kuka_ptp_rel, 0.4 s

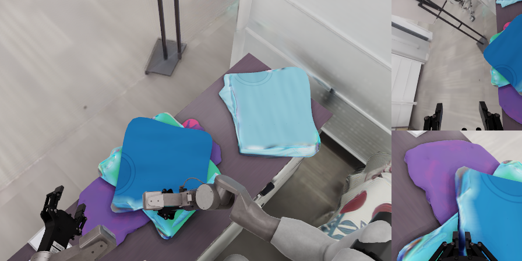R joints -1 8 -15 -90 -32 31 39, 451 -81 49, 53 40 -75, 73 -66 17, 10. L joints -44 61 47 -119 -9 20 -30, 492 84 409, 63 -66 -41, -63 -12 -77, 58. Camera 142 58 1195, 32 -32 -89, -71 -71 0

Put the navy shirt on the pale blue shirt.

R: PTP_REL {A1 0.22, A2 2.78, A3 -3.15, A4 -10.00, A5 -4.75, A6 6.43, A7 0.23}
R: GRIP(0.0)
L: GRIP(60.2)
